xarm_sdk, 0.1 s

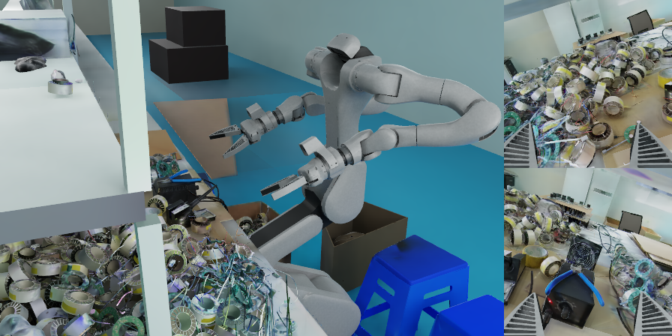R 365 -257 190, 93 0 -36, 11 -95 30, 119. L 366 255 197, 94 -1 -35, -12 -95 -30, 119. Camera 928 1619 816, -33 -88 -34, -94 35 0
right.set_servo_cartesian([364.7, -256.8, 190.1, 140.1, -62.3, 43.4])
right.set_gripper_position(843)
left.set_servo_cartesian([366.4, 254.9, 196.6, -139.7, -62.4, -44.2])
left.set_gripper_position(845)

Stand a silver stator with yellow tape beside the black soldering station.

right.set_servo_cartesian([361.9, -267.1, 188.2, 142.3, -61.9, 42.4])
left.set_servo_cartesian([373.0, 245.4, 190.5, -142.4, -61.1, -44.1])
